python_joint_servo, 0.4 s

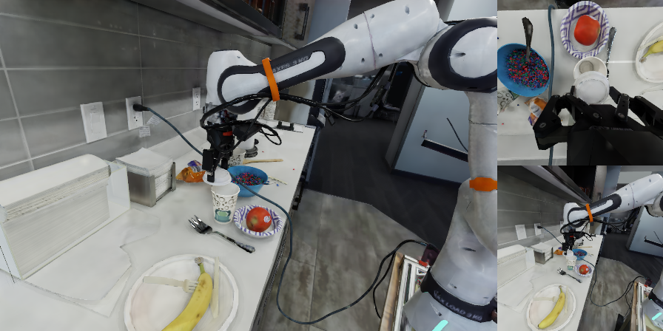R joints 8 19 5 -99 -2 117 -2, 627 148 151, -1 -1 -100, -27 96 0, 82. Camera 194 641 484, 51 -76 -40, -80 -59 11
arm.servo_j([0.148, 0.324, 0.094, -1.720, -0.035, 2.047, -0.028])
arm.gripper.move(0.082)

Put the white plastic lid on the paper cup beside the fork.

arm.servo_j([0.143, 0.244, 0.093, -1.875, -0.024, 2.128, -0.032])
arm.gripper.move(0.083)
